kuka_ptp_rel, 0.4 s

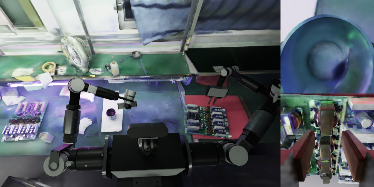R joints 23 47 -38 -75 121 88 31, 438 -560 137, -28 5 -96, -16 -99 0, 27. L joints -28 96 30 -100 99 -66 64, 478 128 101, 54 7 -84, 13 -99 0, 59. Camera -179 34 1245, 55 -1 -83, -4 -100 -1

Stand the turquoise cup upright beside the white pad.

R: GRIP(25.7)
L: PTP_REL {A1 1.09, A2 2.44, A3 -1.49, A4 0.44, A5 0.95, A6 0.79, A7 1.27}
L: GRIP(47.4)
